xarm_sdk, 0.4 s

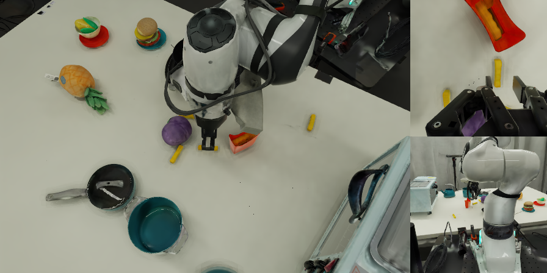R 683 116 60, 0 0 -100, 72 69 -1, 35. Camera 890 335 665, -30 -34 -89, -74 68 -1
arm.set_servo_cartesian([683.4, 116.2, 59.6, -179.7, 0.0, 133.8])
arm.set_gripper_position(336)

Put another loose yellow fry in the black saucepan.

arm.set_servo_cartesian([687.2, 114.8, 37.9, -179.8, 0.1, 133.8])
arm.set_gripper_position(333)
